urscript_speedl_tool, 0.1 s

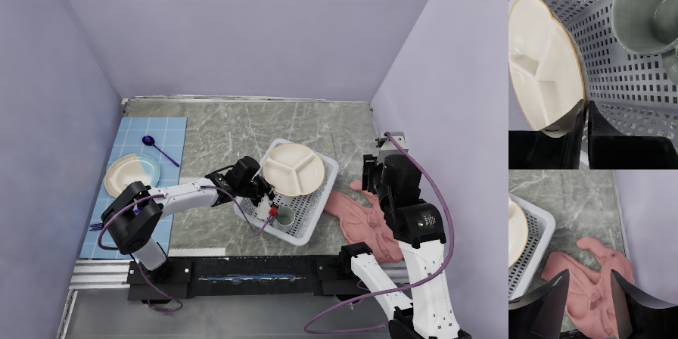R 352 653 377, 21 47 86, 96 -25 -11, 45. L 79 845 420, 79 61 11, -47 71 -52, 5. Camera 970, 2 86 50, 100 -2 0

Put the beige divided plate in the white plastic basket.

speedl(in_tool([0.000, 0.000, 0.000, 0.00, 0.00, 0.00]), a=5) # right
rq_move(119) # right
speedl(in_tool([-0.003, 0.015, 0.015, -0.04, 0.03, -0.05]), a=5) # left
rq_move(255) # left
